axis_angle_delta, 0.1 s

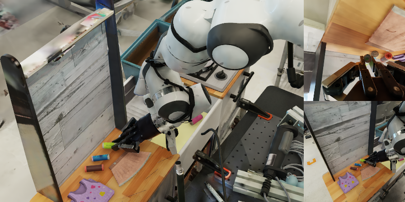R 638 159 33, 61 50 -62, -64 77 0, 18. Camera -5 795 1050, 45 -58 -68, -79 -62 0

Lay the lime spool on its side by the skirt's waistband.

position: 0.4 0.4 -1.5; rotation: -0.72 0.08 0.69 0.4; gripper: 0.0
